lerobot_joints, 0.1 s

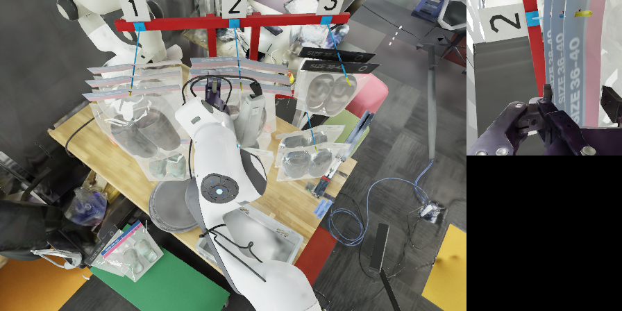R joints 21 1 -13 -79 -31 153 -51, 730 73 877, 96 -13 -23, -21 18 -96, 55. Camera 190 140 1439, 49 -12 -86, -22 -98 1
{"j1.pos": 20.8, "j2.pos": 0.8, "j3.pos": -13.0, "j4.pos": -78.8, "j5.pos": -30.8, "j6.pos": 153.0, "j7.pos": -51.3, "grip.pos": 63}

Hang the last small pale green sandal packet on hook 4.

{"j1.pos": 20.8, "j2.pos": 0.8, "j3.pos": -13.0, "j4.pos": -78.8, "j5.pos": -30.9, "j6.pos": 153.0, "j7.pos": -51.3, "grip.pos": 62}
